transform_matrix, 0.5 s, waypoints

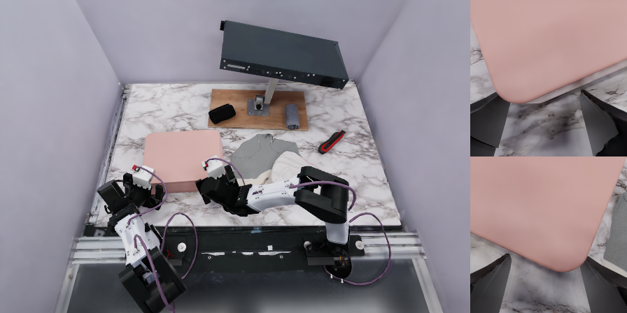R 224 107 46, 76 38 -53, 47 -88 4, 82. L 207 338 43, 82 -26 -51, -34 -94 -7, 81. Camera -167 40 936, 49 -1 -87, -2 -100 0
right matrix: 0.450 0.469 0.760 0.224 0.273 -0.883 0.382 0.107 0.850 0.036 -0.525 0.046; gripper: 0.082
left matrix: 0.456 -0.344 0.820 0.207 -0.233 -0.936 -0.263 0.338 0.859 -0.071 -0.508 0.043; gripper: 0.081

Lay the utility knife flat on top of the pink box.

right matrix: 0.490 0.448 0.747 0.203 0.271 -0.894 0.358 0.058 0.828 0.027 -0.560 0.096; gripper: 0.080
left matrix: 0.449 -0.356 0.820 0.198 -0.202 -0.934 -0.295 0.358 0.871 -0.033 -0.491 0.113; gripper: 0.079
